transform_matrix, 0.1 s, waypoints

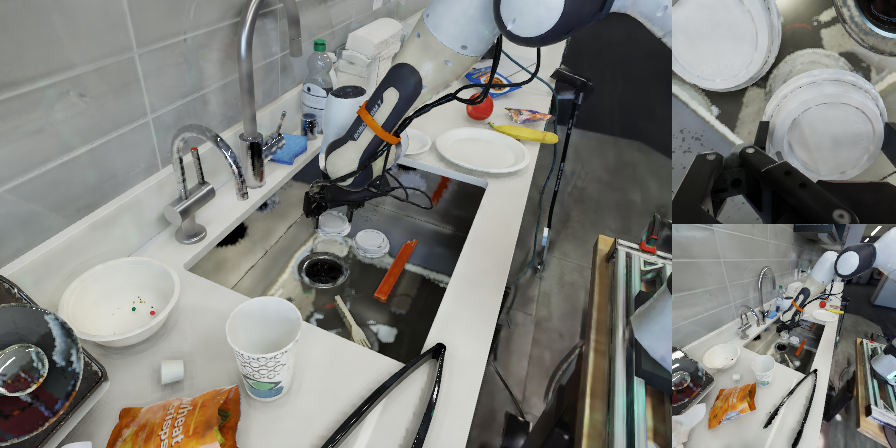R 653 -158 37, 7 -7 -99, 65 76 -1, 83. Camera 272 604 695, 35 -71 -61, -88 -48 6
matrix: -0.757 0.650 0.074 0.653 0.646 0.760 -0.071 -0.158 -0.103 -0.006 -0.995 0.037; gripper: 0.083

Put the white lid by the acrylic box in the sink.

matrix: -0.764 0.639 0.088 0.670 0.633 0.769 -0.084 -0.157 -0.121 -0.008 -0.993 0.018; gripper: 0.043
